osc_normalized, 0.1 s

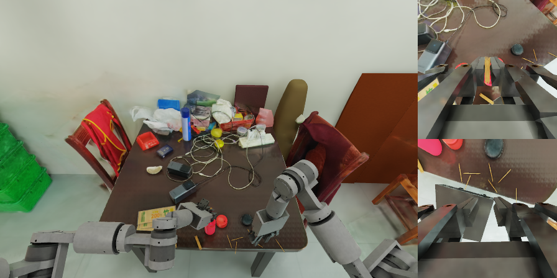R 386 -188 132, 0 1 -100, 28 -96 0, 27. L 496 -3 143, 50 -33 -80, -55 -84 0, 9. Base. Camera 105 -1 900, 73 0 -68, -1 -100 0

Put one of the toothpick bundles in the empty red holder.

[0.000, 0.000, 0.000, 0.000, 0.000, 0.000, 0.22, -0.006, -0.027, -0.002, -0.033, -0.035, 0.003, 0.85, 0.000, 0.000, 0.000]
